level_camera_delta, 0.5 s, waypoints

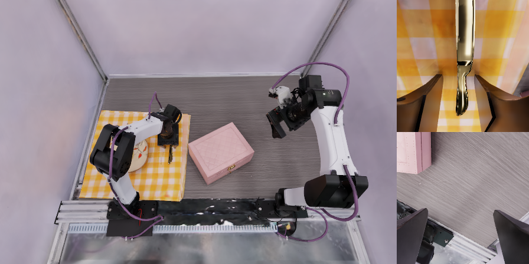R 311 717 424, -25 91 32, 81 2 58, 86. L -150 929 463, -1 96 26, 100 1 2, 40. Camera 947, -1 87 50, 100 1 0

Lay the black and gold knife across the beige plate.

R500500500500500500501 L498500494498501499460
